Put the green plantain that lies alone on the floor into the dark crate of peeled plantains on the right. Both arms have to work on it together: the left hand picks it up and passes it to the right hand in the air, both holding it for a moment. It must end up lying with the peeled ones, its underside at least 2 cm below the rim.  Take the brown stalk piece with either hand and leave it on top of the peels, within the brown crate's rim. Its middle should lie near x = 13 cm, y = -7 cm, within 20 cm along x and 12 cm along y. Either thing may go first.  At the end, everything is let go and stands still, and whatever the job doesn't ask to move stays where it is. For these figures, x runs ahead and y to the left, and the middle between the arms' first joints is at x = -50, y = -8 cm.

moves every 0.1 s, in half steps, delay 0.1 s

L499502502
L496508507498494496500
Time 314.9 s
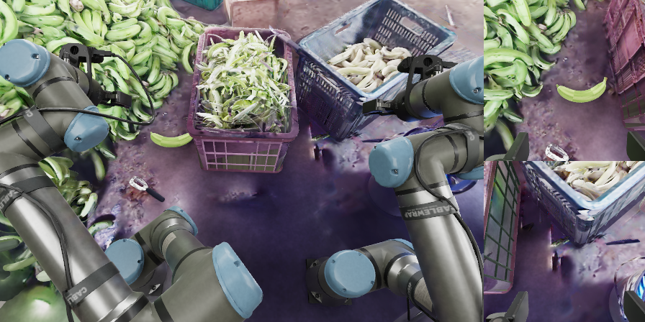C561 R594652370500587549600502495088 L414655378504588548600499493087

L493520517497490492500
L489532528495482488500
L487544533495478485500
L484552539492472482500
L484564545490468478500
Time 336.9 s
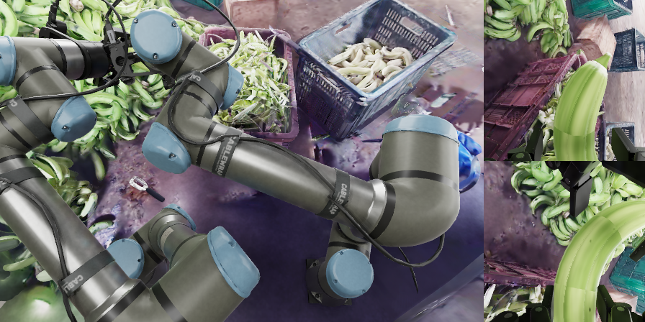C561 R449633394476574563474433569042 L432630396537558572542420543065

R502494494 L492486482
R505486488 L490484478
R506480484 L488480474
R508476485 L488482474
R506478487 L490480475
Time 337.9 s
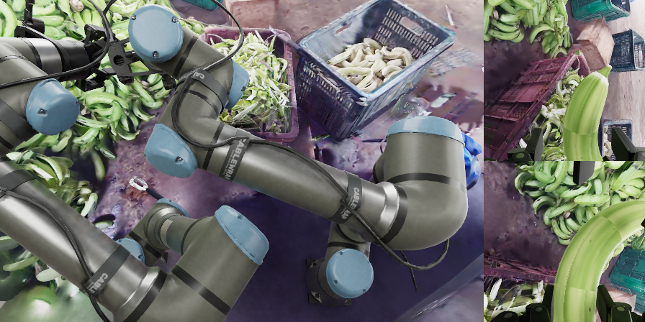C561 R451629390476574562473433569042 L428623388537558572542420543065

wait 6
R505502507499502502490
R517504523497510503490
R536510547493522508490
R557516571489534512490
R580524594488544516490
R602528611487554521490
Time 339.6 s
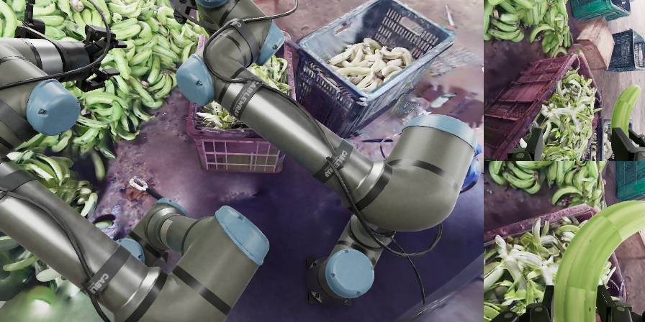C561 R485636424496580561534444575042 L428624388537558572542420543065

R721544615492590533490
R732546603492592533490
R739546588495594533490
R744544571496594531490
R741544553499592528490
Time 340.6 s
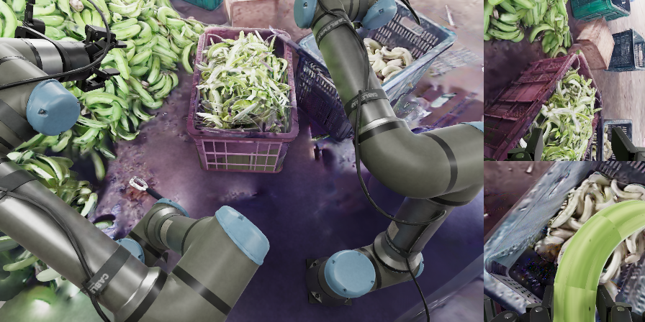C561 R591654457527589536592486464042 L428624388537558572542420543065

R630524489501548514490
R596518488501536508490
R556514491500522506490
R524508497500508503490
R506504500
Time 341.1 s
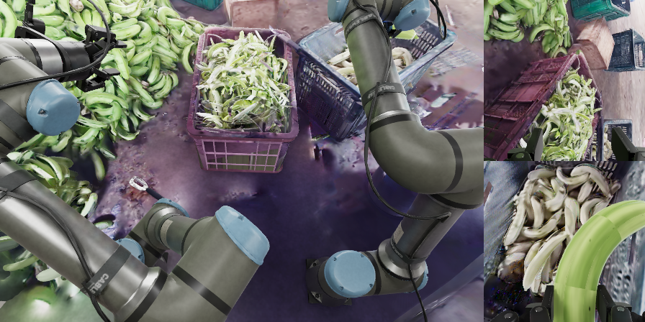C561 R614658455529591528578494437042 L428624388537558572542420543065

R500504500
hold
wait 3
R503522508
R513572528
R525638544
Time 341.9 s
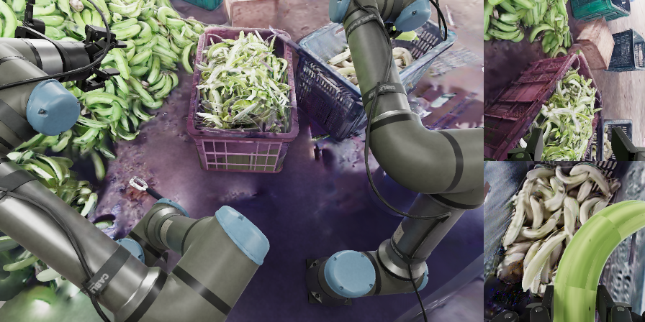C561 R615659455529591528578495437042 L428624388537558572542420543065

R537690549
R541706538
R537686525
R526630510
R511562502
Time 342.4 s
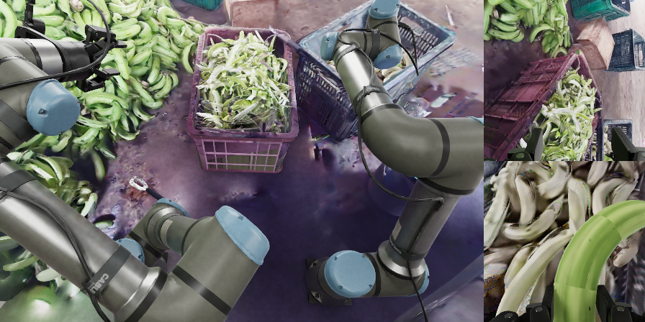C561 R623699464529591528578495437042 L428624388537558572542420543065

R503516500
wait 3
R500512500
R500522500
R500530500
R500530500
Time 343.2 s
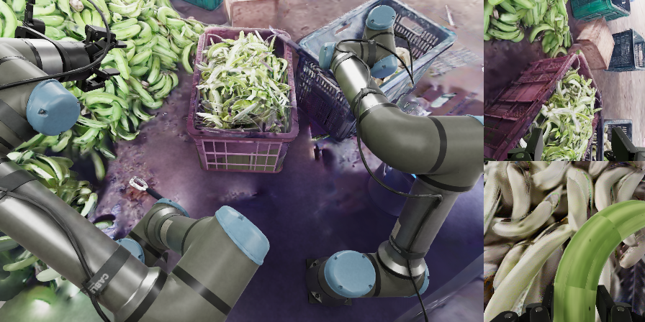C561 R624705464529591528578495437042 L428624388537558572542420543065

R500532500
R500530500
R500522500
R500514500
R500514500
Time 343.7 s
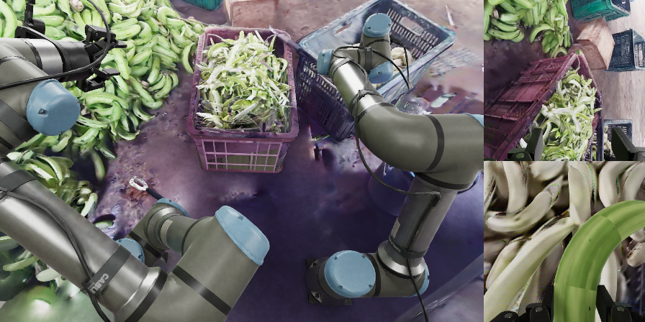C561 R624711464529591528578495437042 L428624388537558572542420543065

R500510500500500500518
R500506500500500500518
R500502500500500500518
R500502500500500500512
hold
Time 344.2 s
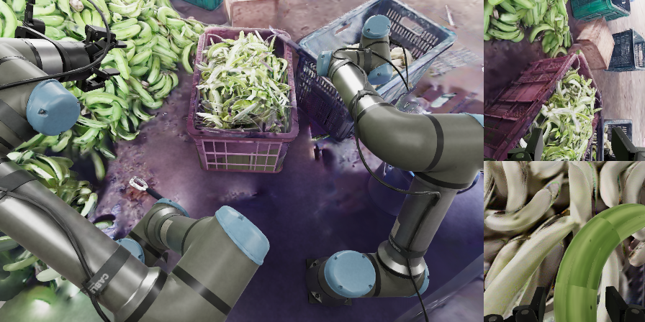C561 R624712464529591528578495437059 L428624388537558572542420543065

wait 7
R495490496
R492478493
R492480493
R492474493
R492472493
R489462491
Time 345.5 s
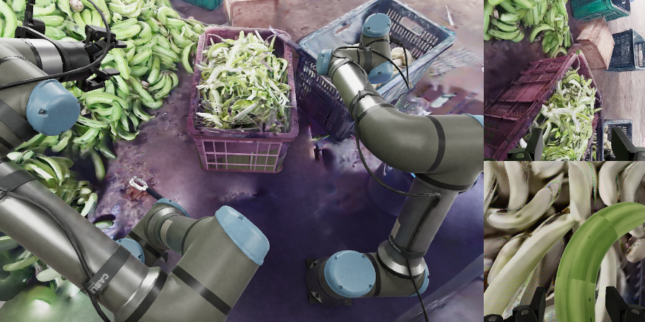C561 R623710463529592528578495437059 L428624388537558572542420543065

R491462492
R494472495
R497486497
R499494502
R499494502
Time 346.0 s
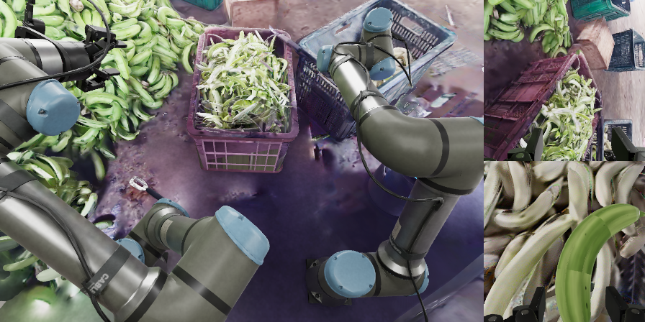C561 R621705462529592528578495437059 L428624388537558572542420543065

R500494500
R500494500
R500496500
hold
R496464499
R487388494
R479318482
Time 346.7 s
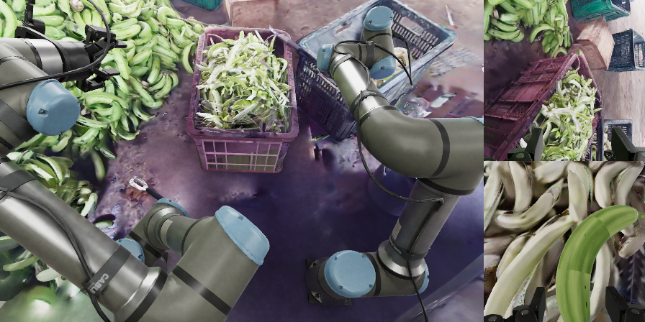C561 R621701462529592528578495437059 L428624388537558572542420543065

R480328474
R490406481
R498474493
hold
hold
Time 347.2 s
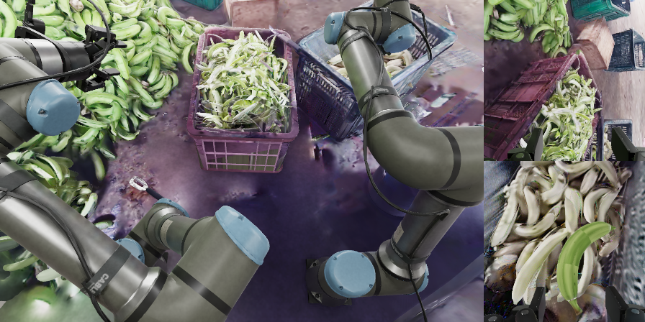C561 R618677458529591528578495437059 L428624388537558572542420543065

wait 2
L495502503
L481512510495498503500
L462528519490494505500
L441546531483490507500
L423558542481488507500
L408566553478484510500
L398576562479480511500
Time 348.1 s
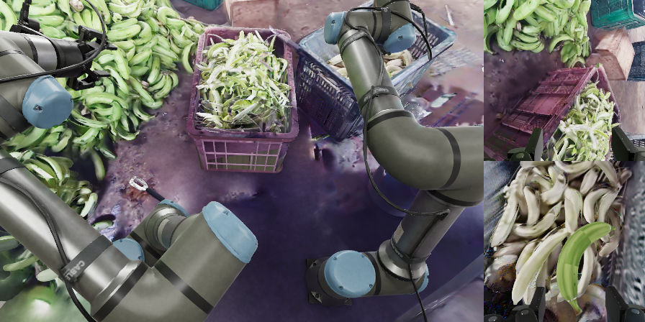C561 R618676458529591528578495437059 L419630393531565569543426551065

L394580569481474513500
L392584578482470514500
L395582583485466514500
L398582586490466515500
L408576584495464514500
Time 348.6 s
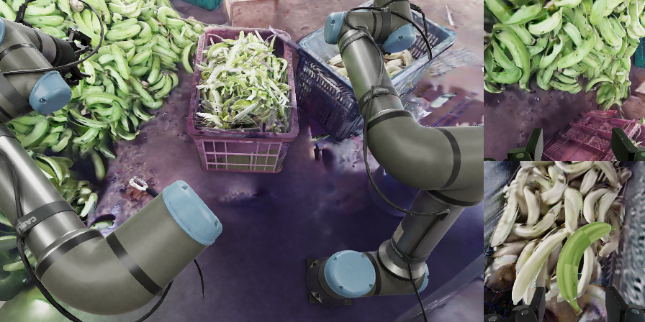C561 R618677458529591528578495437059 L393649410507578563536439571065

L419570580498466514500
L432560574501466511500
L443552565502472510500
L457542552505476507500
L471534539505482507500
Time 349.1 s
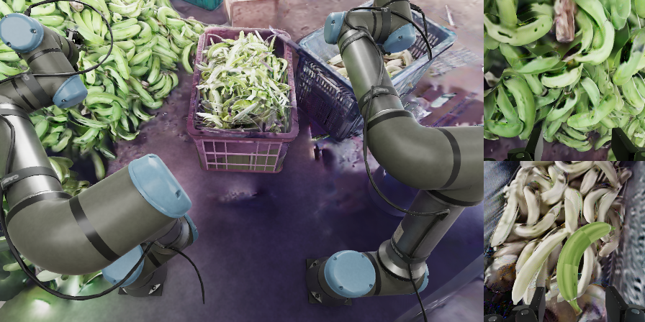C561 R618677458529591528578495437059 L376663427484577561523442579065

L485522524503488503500
L495510512
L497504503
hold
hold
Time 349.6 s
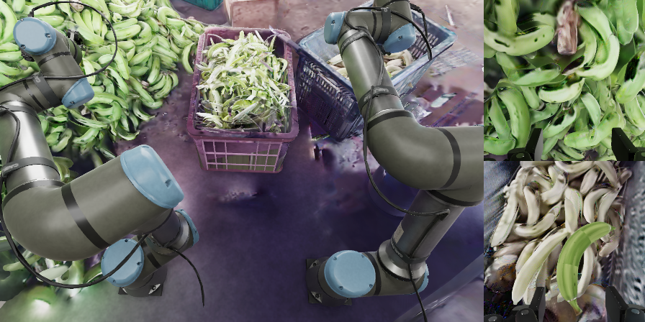C561 R618677458529591528578495437059 L373666431478576561518441579065

hold
L495504503502498501500
L479512511507494504500
L457520521514488505500
L441530528519484506500
L430534529523482507500
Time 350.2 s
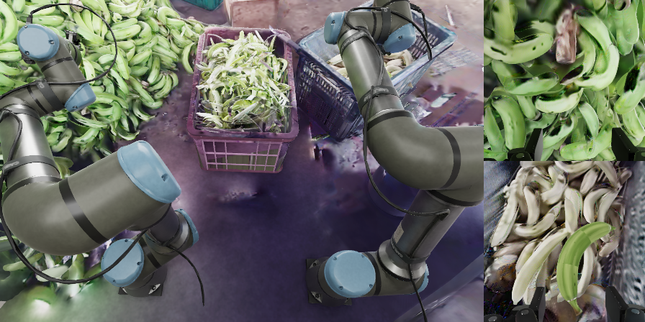C561 R618677458529591528578495437059 L368668434473572565516437576065

L429536523525480508500
L431534514526480507500
L442530508524482506500
L455524503520486504500
L473516500513492503500
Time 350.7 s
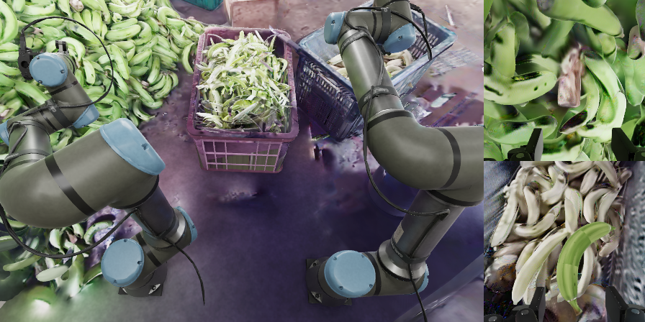C561 R618677458529591528578495437059 L354675438461558572510426566065

L489508498506496502500
L496504499
L500502500
hold
hold
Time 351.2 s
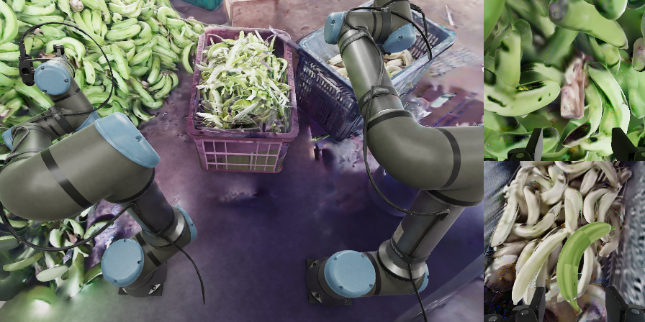C561 R618677458529591528578495437059 L351677438457553573509422562065

hold
L498506509500500500478
L494512516500500500478
L491516522500500500478
L490516520500500500493
L490516520
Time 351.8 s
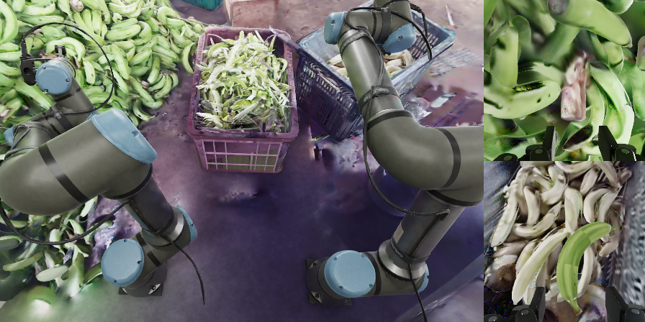C561 R618677458529591528578495437059 L350679440457553573509422562043

L489516522
L489514522
L487514523
L489514522
L489514522
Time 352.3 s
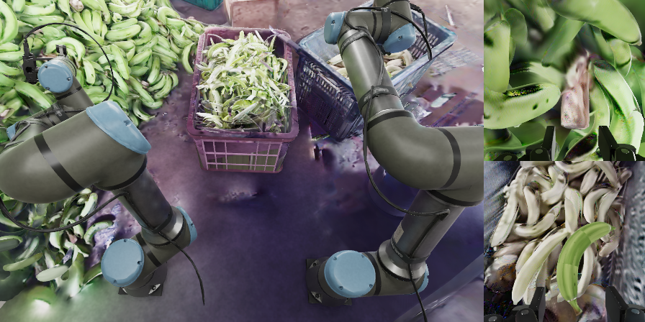C561 R618677458529591528578495437059 L347682445457553573509422562043

L489514522
L486514522
L488512519
L491510513
L495506509
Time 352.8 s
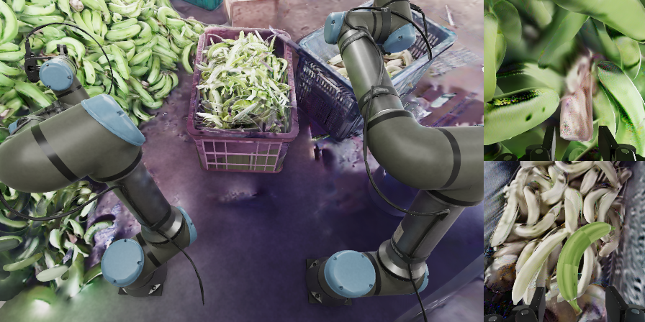C561 R618677458529591528578495437059 L345685449457553573509422562043

L496504507
L499502504500500500460
L500500503500500500460
L499500502500500500460
L499500502500500500468
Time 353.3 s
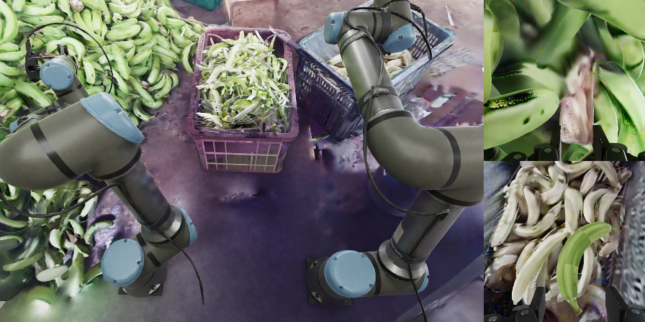C561 R618677458529591528578495437059 L344686450457553573509422562031

L499500502500500500468
L500500500500500500468
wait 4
L505492494
L511484488
L514476481
L514474481
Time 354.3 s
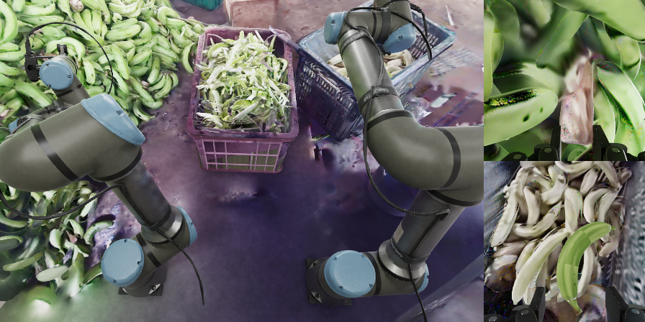C561 R618677458529591528578495437059 L345685449457553573509422562031

L514474481
L515474483
L516476482
L516476482
L514476481
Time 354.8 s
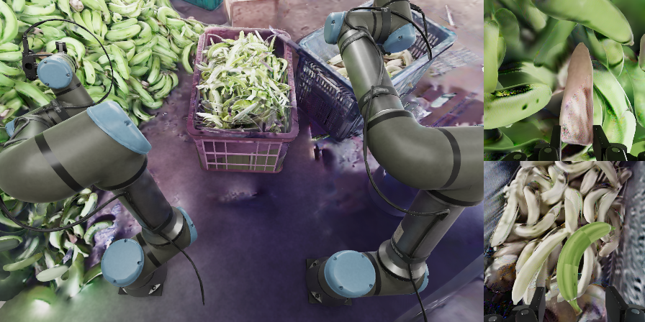C561 R618677458529591528578495437059 L348680445457553573509422562031

L514474481
L514474481
L516474482
L516476482
L516476482
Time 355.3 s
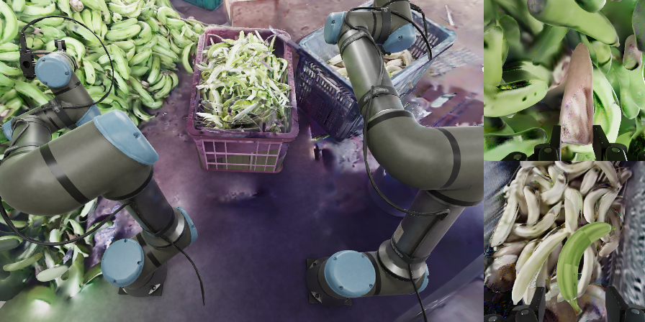C561 R618677458529591528578495437059 L351674442457553573509422562031

L514476481
L514476481
L514476481
L516476482
L516476482
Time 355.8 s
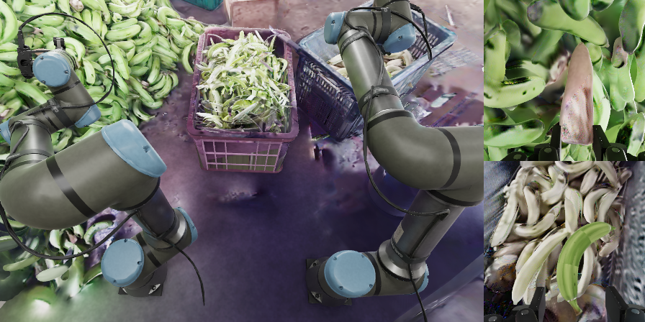C561 R618677458529591528578495437059 L354669438457553573509422562031

L516476482
L509484487
L505492494
hold
hold
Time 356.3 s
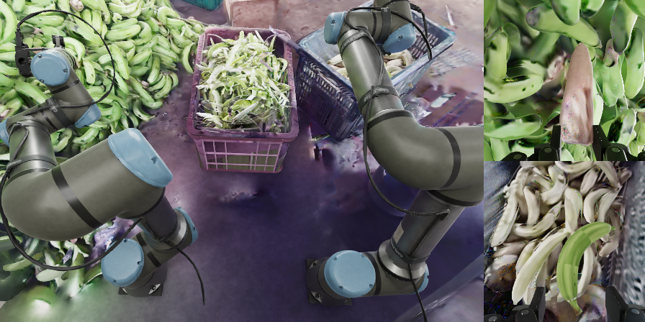C561 R618677458529591528578495437059 L357666435457553573509422562031

L519500506497504500490
L567498524490516505490
L639496545484536512490
L713492557477554520490
L774494552473568524490
L817490531469580529490
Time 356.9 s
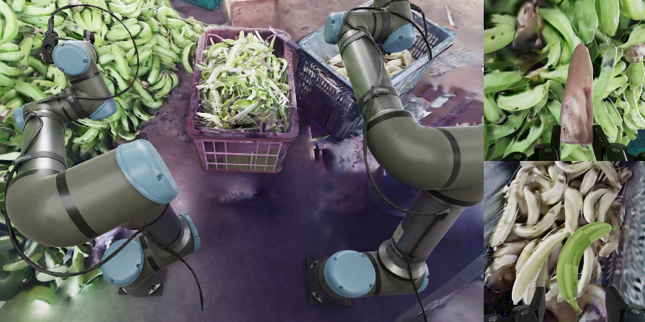C561 R618677458529591528578495437059 L384666443471559575530431566031

L713492512480554520490
L722490487482558524490
L746492463482564527490
L722492466485560524490
L699490446487556523490
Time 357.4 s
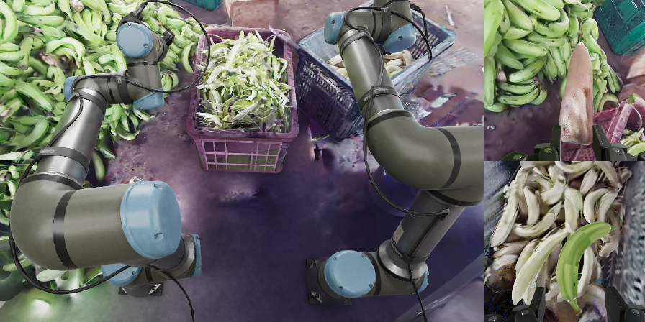C561 R618677458529591528578495437059 L442665442497569572573452549031

L695490427489558525490
L746488396486572531490
L681488409490556523490
L611492438494536516490
L548494470498516506490
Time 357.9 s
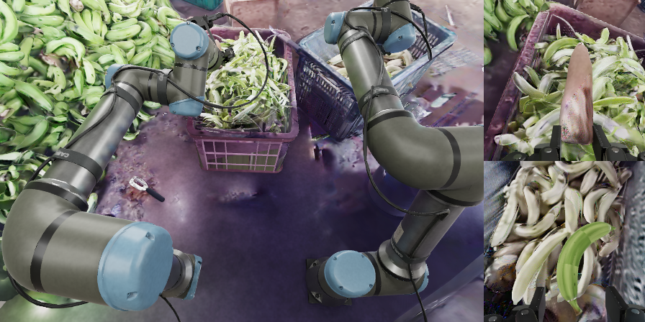C561 R618677458529591528578495437059 L485663425514577563595471515031

L511496491
hold
hold
hold
L500508500
L500518500
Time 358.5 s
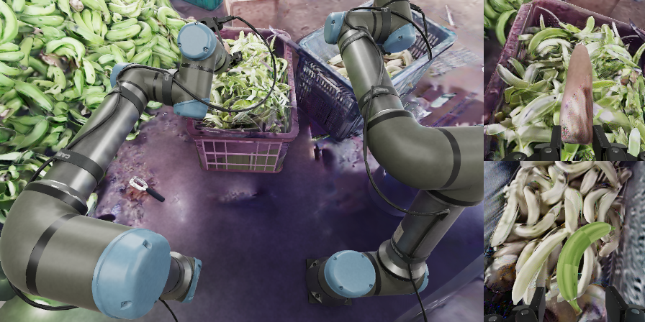C561 R618677458529591528578495437059 L489663423515577562596473511031

L500528500
L499530502
L499530502
L502528501
L502520501
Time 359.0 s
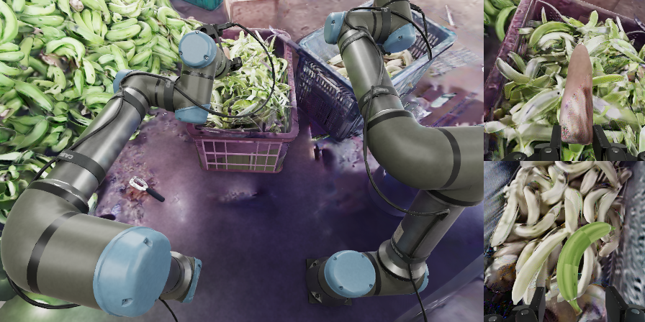C561 R618677458529591528578495437059 L488667423515577562596472511031

L502516501
L500514500
L500512500499500502519
L500506500499500502519
L500502500499500502519
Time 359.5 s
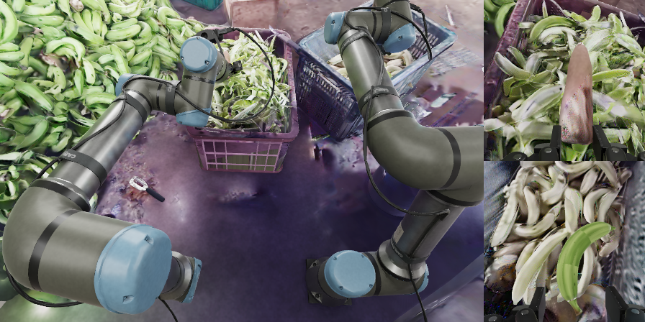C561 R618677458529591528578495437059 L489671423515577562596473511034

L500502500500502500514
hold
hold
hold
hold
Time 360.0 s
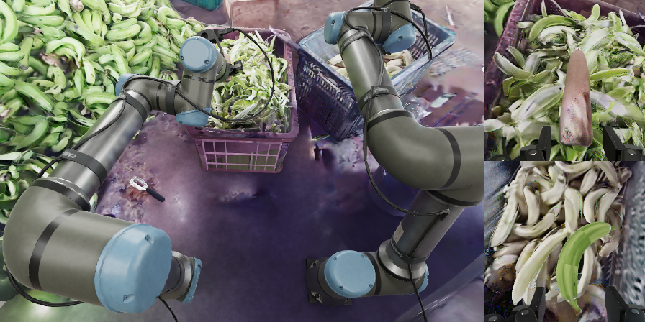C561 R618677458529591528578495437059 L489671423515577562596473510050

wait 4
L501488496
L501478490
L501466487
L501466487
L501466487
L501468487
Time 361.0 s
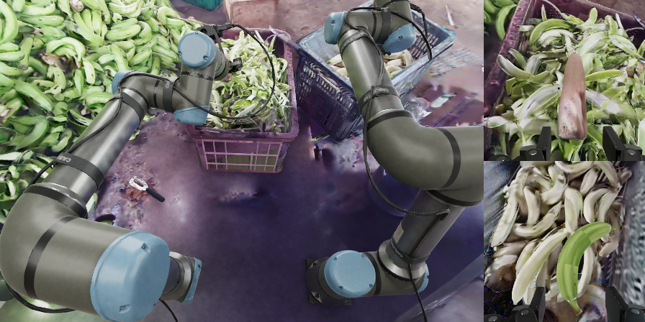C561 R618677458529591528578495437059 L488666421515577561596473510050

L499478492
L500488497
hold
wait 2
L501464472
L499406411
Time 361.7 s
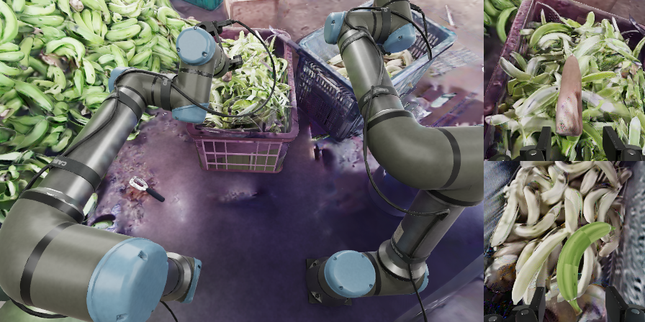C561 R618677458529591528578495437059 L488663419515577561596473510050

L495380384
L496420419
L500476476
hold
hold
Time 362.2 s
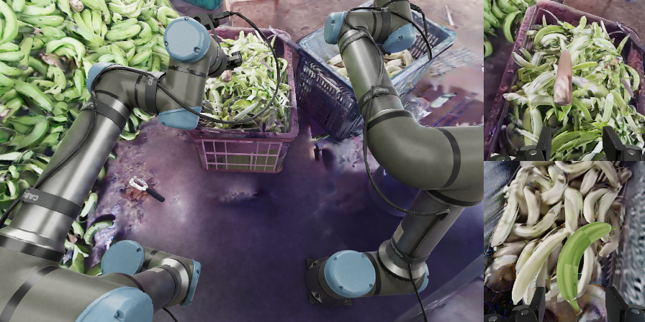C561 R618677458529591528578495437059 L488647404515577562596473510050

hold
hold
hold
hold
hold
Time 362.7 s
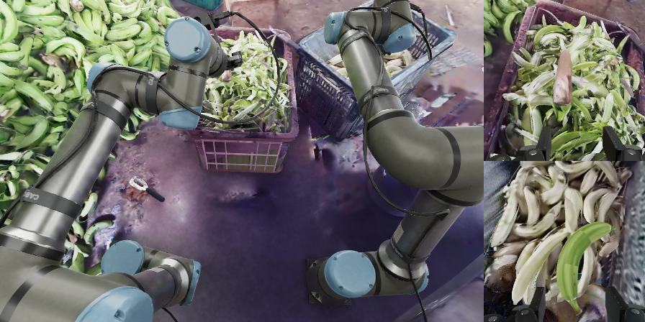C561 R618677458529591528578495437059 L488647404515577562596473510050

hold
hold
hold
hold
hold
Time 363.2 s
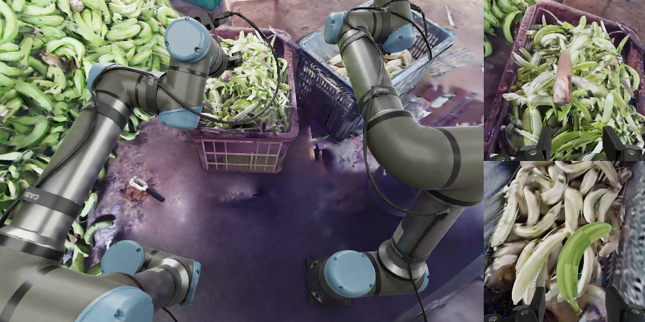C561 R618677458529591528578495437059 L488647404515577562596473510050

done
